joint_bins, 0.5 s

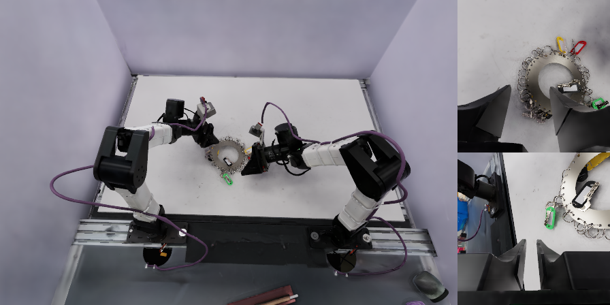R joints 34 100 41 20 -54 16, 209 13 88, -8 93 -36, 68 -21 -70, 19. L joints -9 97 48 4 48 27, 360 134 91, 36 -80 -47, -87 -47 13, 61. Camera -186 41 880, 51 3 -86, 3 -100 -2

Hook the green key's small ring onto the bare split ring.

128 128 128 128 129 128 48 128 128 128 128 128 128 166
